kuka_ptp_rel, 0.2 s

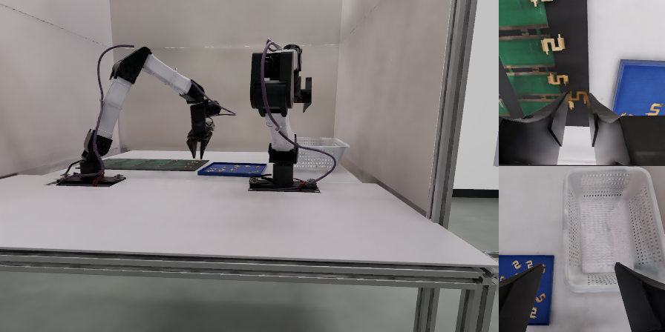R joints -11 34 47 -38 -6 -2, 233 -332 236, 90 -7 -43, -8 -100 0, 94. L joints -48 114 86 -49 -17 -41, 291 31 49, 36 5 -93, -6 -100 -8, 27. Camera -890 -273 226, 98 8 -18, 8 -100 0

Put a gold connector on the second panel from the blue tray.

R: GRIP(94.0)
L: PTP_REL {A1 4.29, A2 -2.58, A3 -3.61, A4 2.08, A5 1.16, A6 3.40}
L: GRIP(20.0)
